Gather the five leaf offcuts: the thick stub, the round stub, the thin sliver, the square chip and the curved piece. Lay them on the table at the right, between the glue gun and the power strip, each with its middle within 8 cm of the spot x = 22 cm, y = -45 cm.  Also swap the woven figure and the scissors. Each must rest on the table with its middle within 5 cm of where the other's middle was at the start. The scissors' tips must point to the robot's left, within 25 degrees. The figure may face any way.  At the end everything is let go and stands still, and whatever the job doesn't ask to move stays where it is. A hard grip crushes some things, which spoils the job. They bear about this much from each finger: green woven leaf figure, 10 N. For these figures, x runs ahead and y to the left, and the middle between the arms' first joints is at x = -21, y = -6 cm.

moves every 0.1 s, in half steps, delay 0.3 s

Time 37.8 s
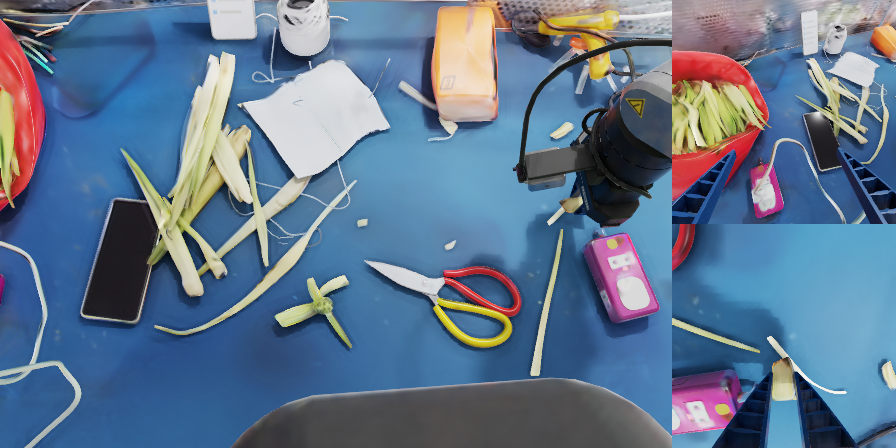C570 R587688327500600500491500600020e607591271 L398636293525560576595497470101e397625188

R539532497
R510524499
R502514498
R498508500498500502514
R498504500498500502512
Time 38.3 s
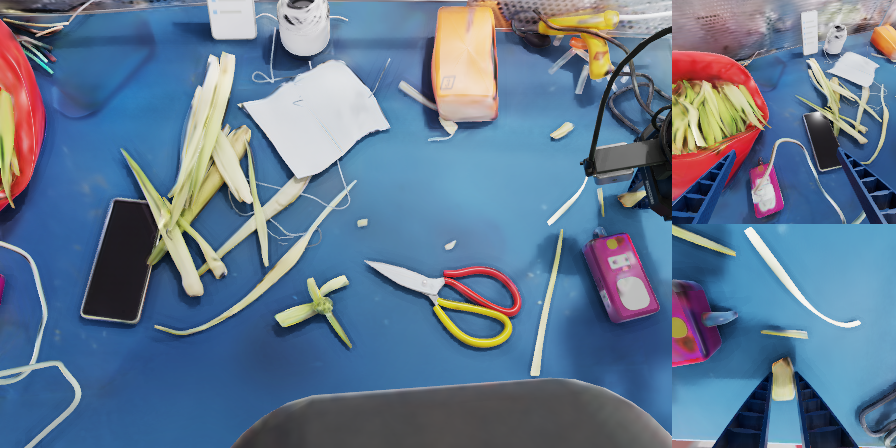C570 R606693330500600501493499600020e608596269 L398636293525560576595497470101e397625188

R498502500500500500509
hold
hold
hold
hold
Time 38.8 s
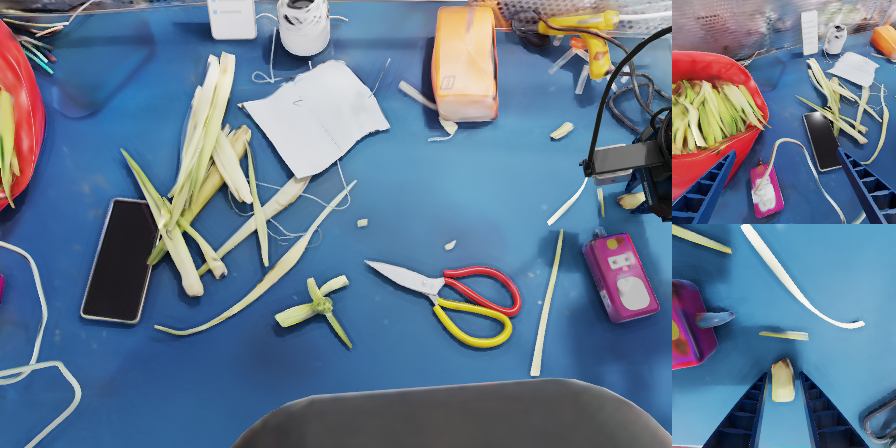C570 R606695330500600500493500600031e608598270 L398636293525560576595497470101e397625188

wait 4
R500492500
R498482500
R478466499
R458456499
R424458498500496502500
R400462495500494500500
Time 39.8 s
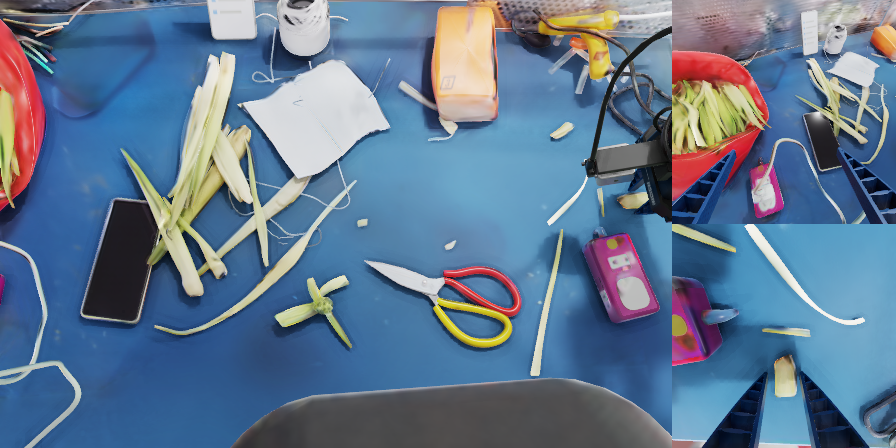C570 R606692330500600500494500600031e608596270 L398636293525560576595497470101e397625188

R380470492502492500491
R372478491500492502491
R368488489500492502495
R366494491500492500500
R366496489500492500500
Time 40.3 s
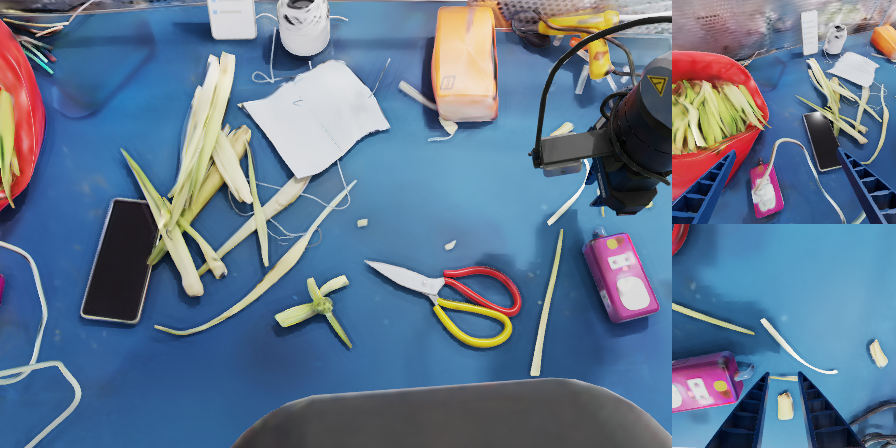C570 R584684328500600500493500600025e607591271 L398636293525560576595497470101e397625188

R366496491500492502500
R368498489500492502500
R368500489500494500500
R370500489500494500500
R368502489500494500500
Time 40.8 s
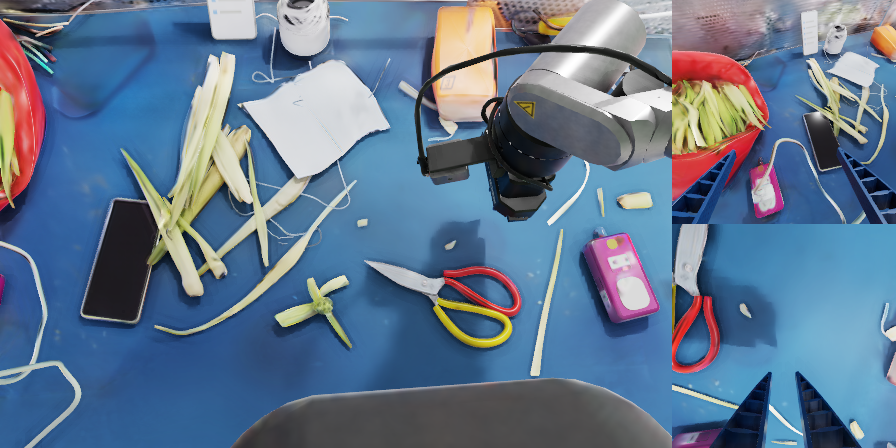C570 R551683325500600500490500599023e593593280 L398636293525560576595497470101e397625188

R380504490500494500500
R390504490500494500500
R424502494
R448500495
R478500497
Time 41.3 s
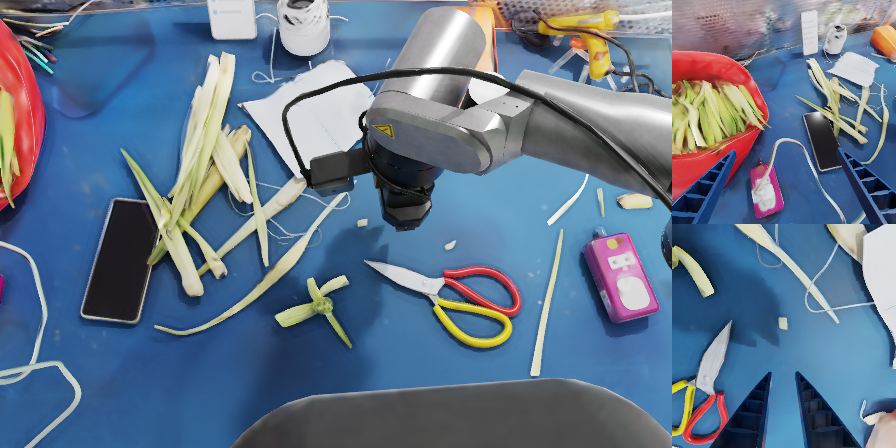C570 R520684323499600500486500599023e573596288 L398636293525560576595497470101e397625188

R490498497e492488501
Re496486501
R500496502
hold
hold
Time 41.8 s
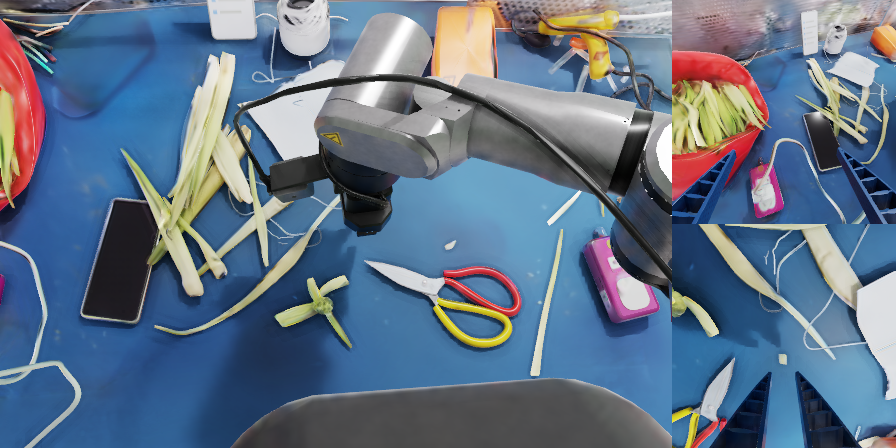C570 R511685322500600500485500599023e564597289 L398636293525560576595497470101e397625188

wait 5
R498514500
R498528498500498500500
R501542494500496500500
R503550494
R503540496
R501526496
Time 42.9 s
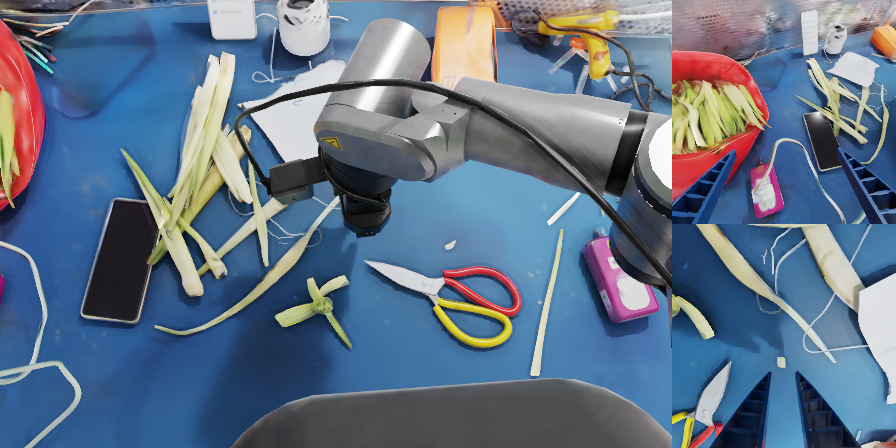C570 R511687322499600500484500599023e563597289 L398636293525560576595497470101e397625188

R498514498e492496501
R498510498e492494501
R500504502
R498504502
R498504500500498500477
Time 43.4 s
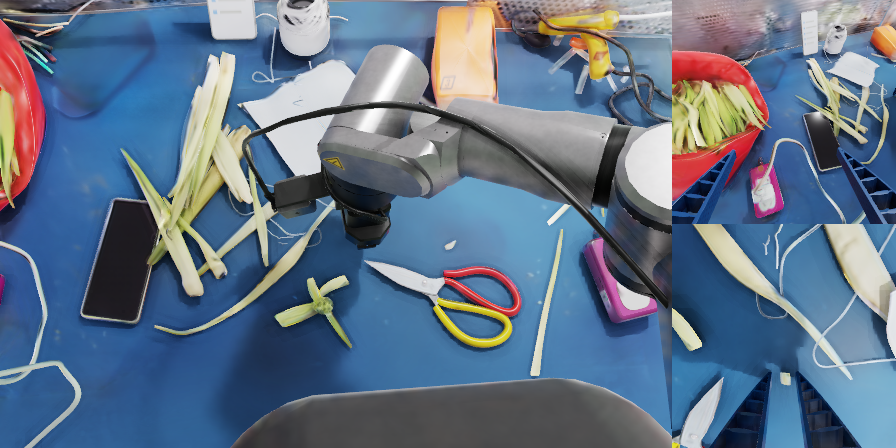C570 R511695321499600500484500599023e562600288 L398636293525560576595497470101e397625188

R498504500500498500477
R498504500500498500491
R498502498500500500492
R498502498500500500492
R500502498500500500492
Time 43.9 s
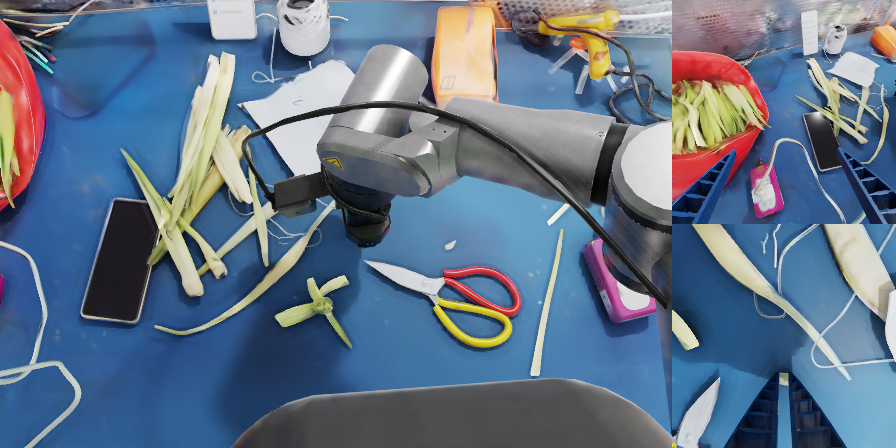C570 R511695321499600500483500599008e562600288 L398636293525560576595497470101e397625188

R500488498
R500474498
R500464502
R499462504
R500476502
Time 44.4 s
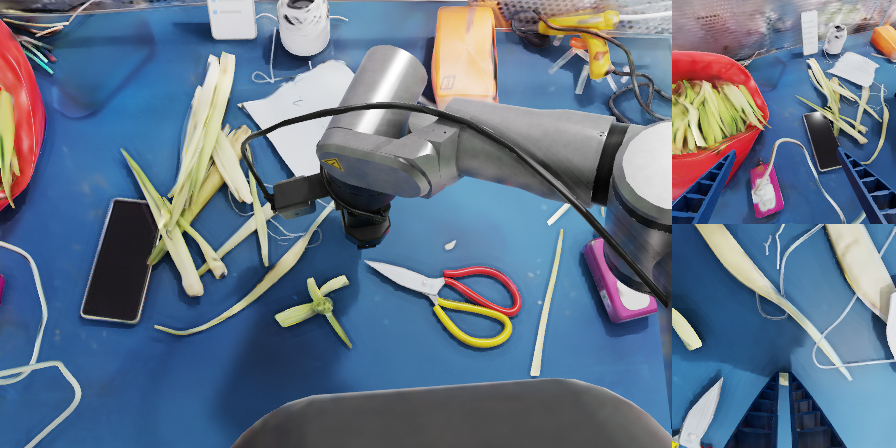C570 R511694321499600500483500599008e562600288 L398636293525560576595497470101e397625188

R500490502
hold
hold
hold
hold
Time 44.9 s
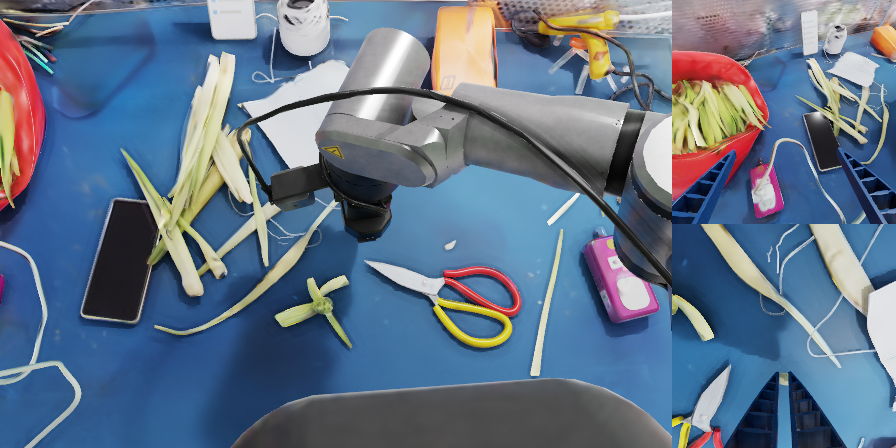C570 R511688321499600500483500599008e564596289 L398636293525560576595497470101e397625188

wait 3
R514500504
R528500506
R559500512500504500492
R583502517500506500492
R604504522500508500492
R614504521498508500492
R620504522498510500492
R618504524500510500492
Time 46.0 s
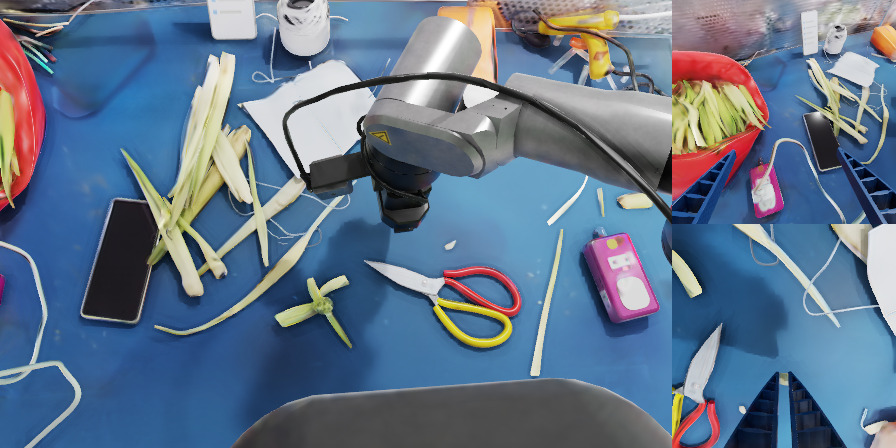C570 R525687325499600501486499599008e573595287 L398636293525560576595497470101e397625188

R618504524500510500492
R620504526500512500492
R620508526500512500492
R618510524500510500492
R600516519500508498492
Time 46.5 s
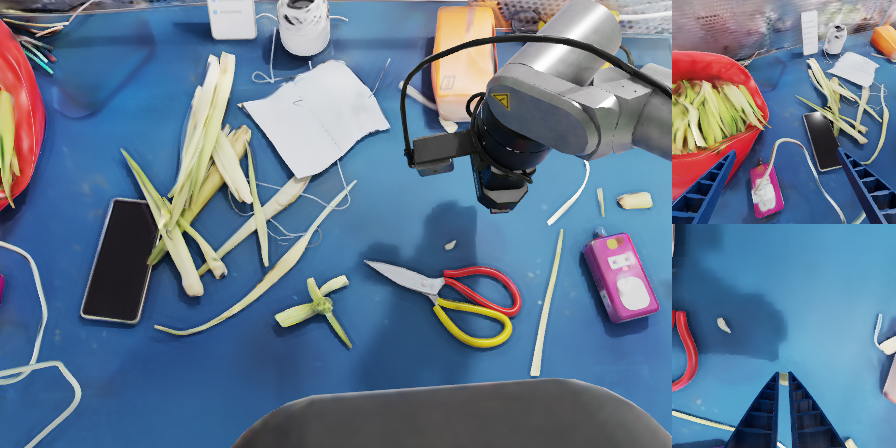C570 R555688331499600500493500600008e590593282 L398636293525560576595497470101e397625188

R583524517500508498492
R549528508e507528493
R528528504e501528496
R506522499
R502514500
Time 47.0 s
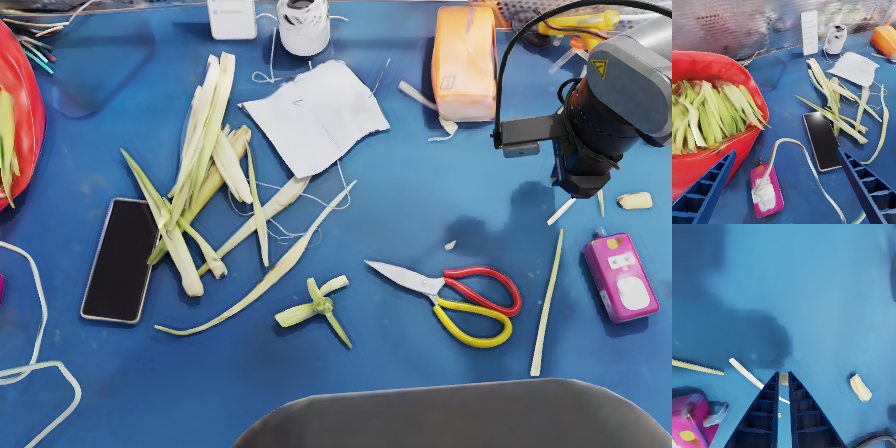C570 R580691336500600500500500600008e597595278 L398636293525560576595497470101e397625188

R498508502500500500514
R500506500500500500512
R500504500500500500508
hold
hold
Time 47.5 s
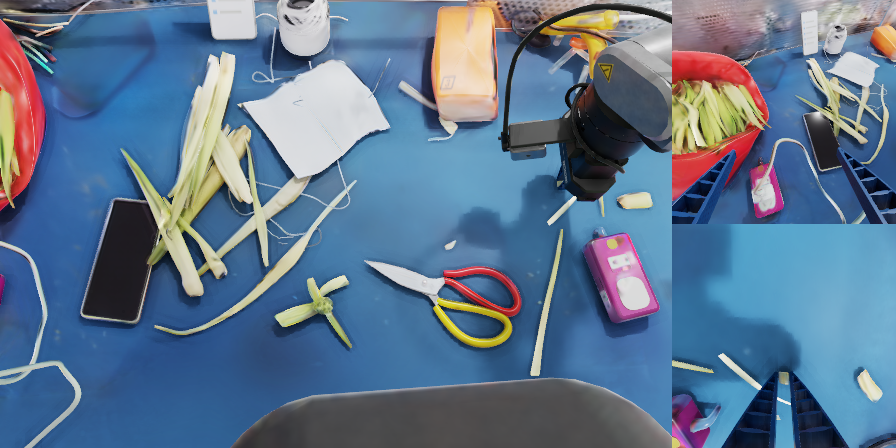C570 R582694336500600500501500600014e597598278 L398636293525560576595497470101e397625188

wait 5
R500492500
R500484500
R503464510501492496500
R506450519501484492500
R507448537504472484508
R508454547505460478508
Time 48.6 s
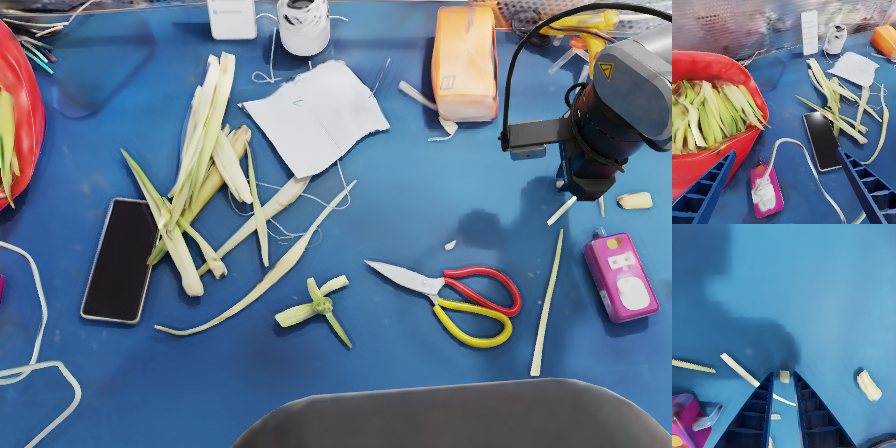C570 R582692336500600499499501600019e596598278 L398636293525560576595497470101e397625188

R503472557507452475500
R506486563510448473500
R505500557509452477500
R505504551511458479500
R504504533508472485500
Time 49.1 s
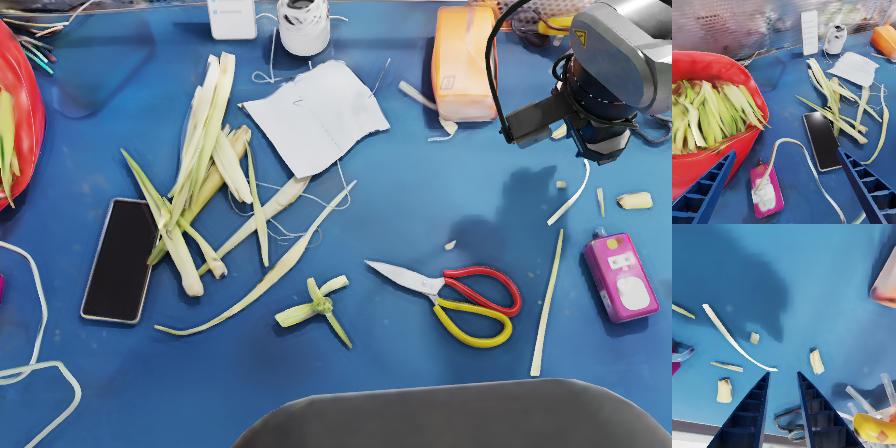C570 R584683348517598507465499594026e590594282 L398636293525560576595497470101e397625188

R499504520505482493500
R499502510503490496500
hold
hold
hold
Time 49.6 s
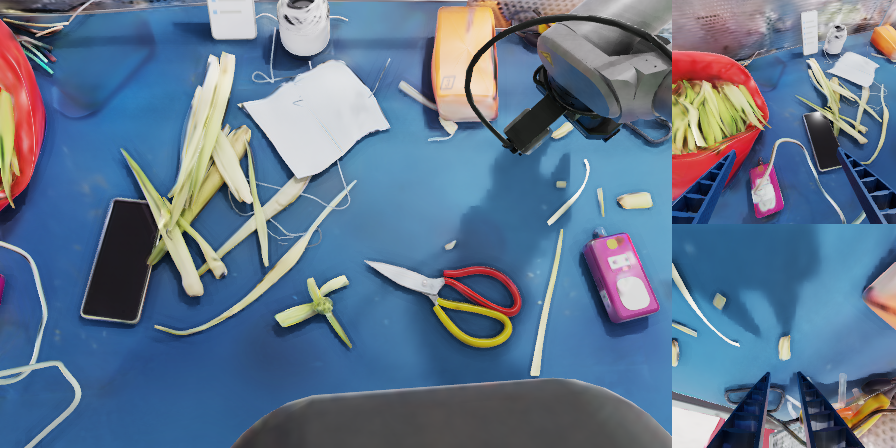C570 R585684357527594520440500580026e586596284 L398636293525560576595497470101e397625188

hold
R500514500
R500526502
R502540500
R504546501
R504538499
R502524498
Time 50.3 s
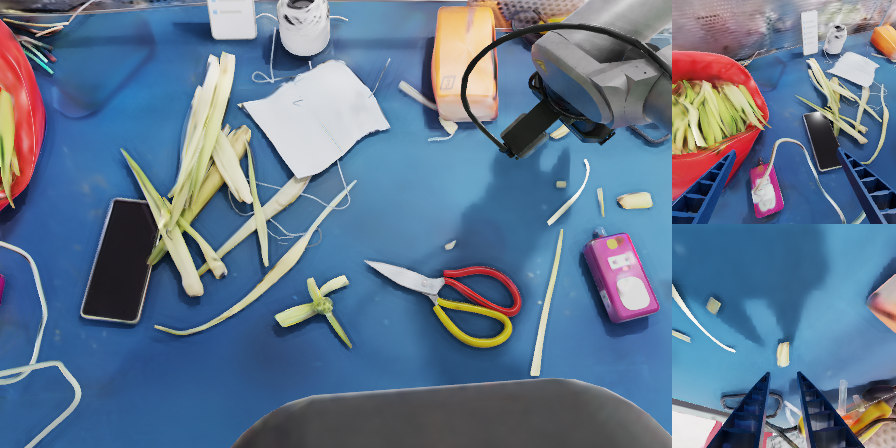C570 R585687358527594521439500579026e585597284 L398636293525560576595497470101e397625188

R502514500
R502510500
R502504500500502500473
R502502500500500500473
R500502500500500500488
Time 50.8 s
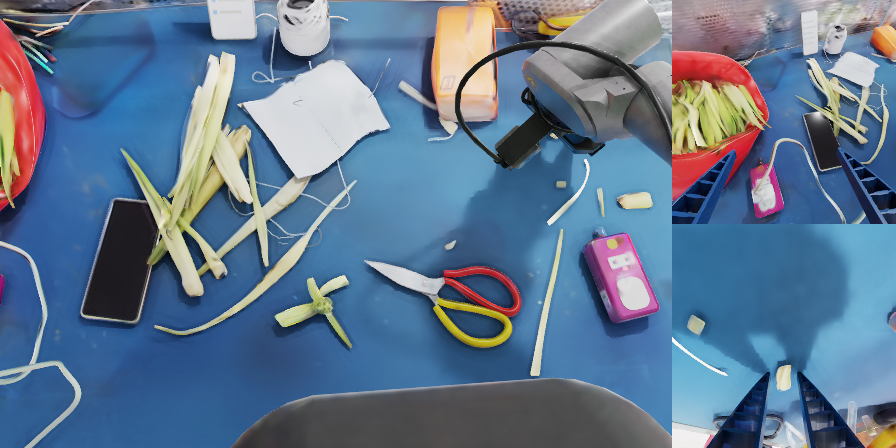C570 R585694358527594520439500580026e582602284 L398636293525560576595497470101e397625188

R500502500500500500488
R500502500500500500488
R500488500
R500474498
R502464500
R504462503
R501476504
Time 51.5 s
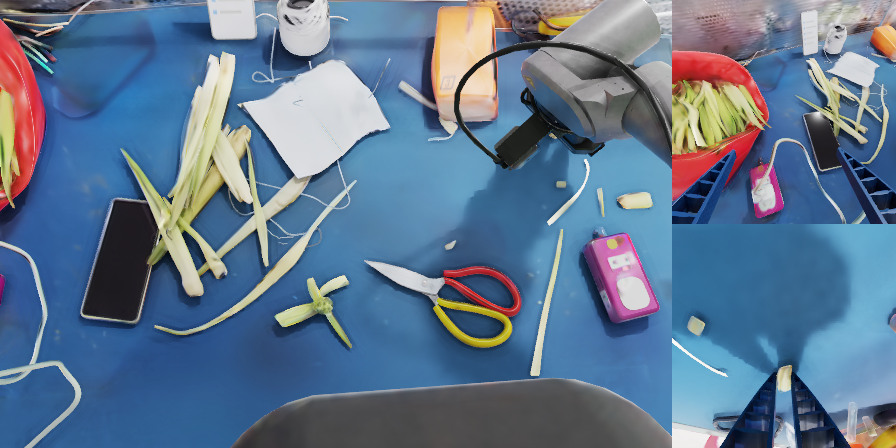C570 R585694358527594520439500580013e582602284 L398636293525560576595497470101e397625188

R501490504
hold
hold
hold
hold
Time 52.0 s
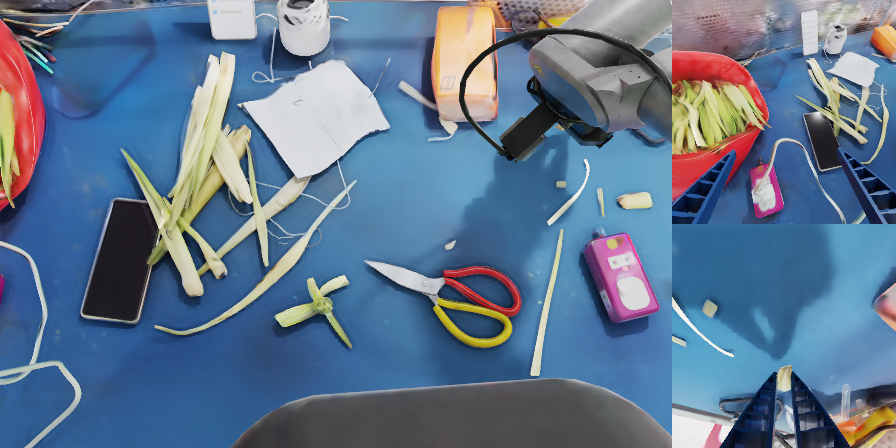C570 R585688358527594520439500580013e585598284 L398636293525560576595497470101e397625188

R511498489500506500490
R521498479500510500490
R544500455500520500490
R563504434500530500490
R570514430498528498490
R561524435498526498490
R540530455500518500490
R523530475500508500490
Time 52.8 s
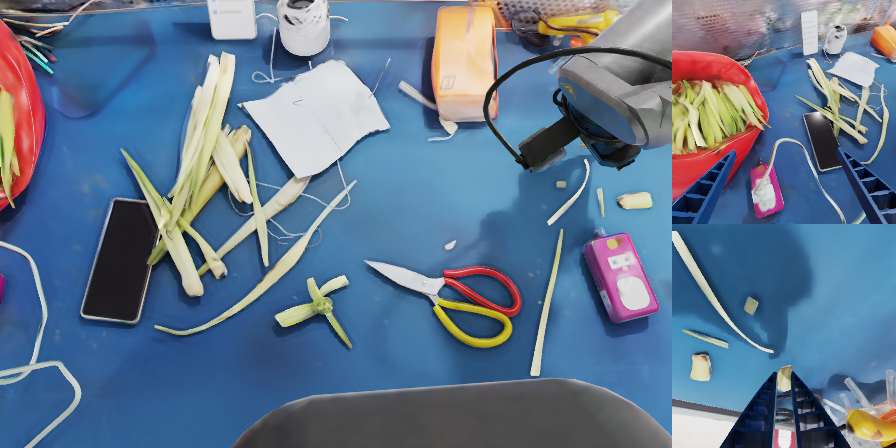C570 R595688348529594516455499589013e593595280 L398636293525560576595497470101e397625188

R509522489
R505514495
R500508498500500500514
R498504500500500500512
R500504500500500500508
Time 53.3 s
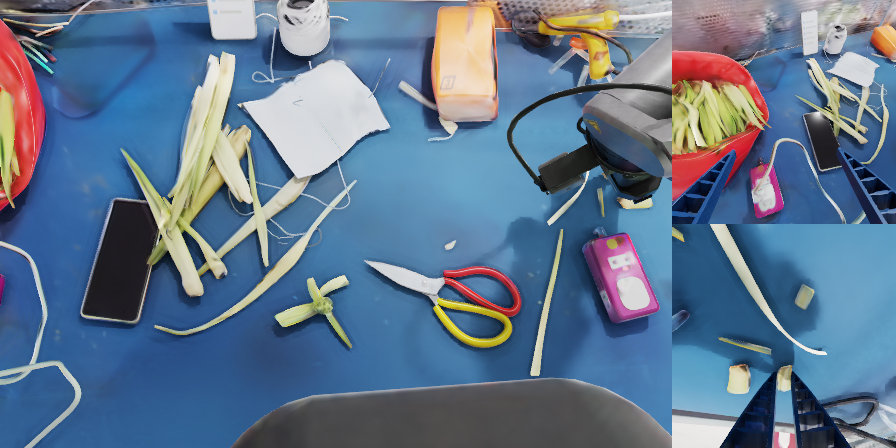C570 R602694340531594512465499594013e599596277 L398636293525560576595497470101e397625188

hold
hold
hold
hold
hold
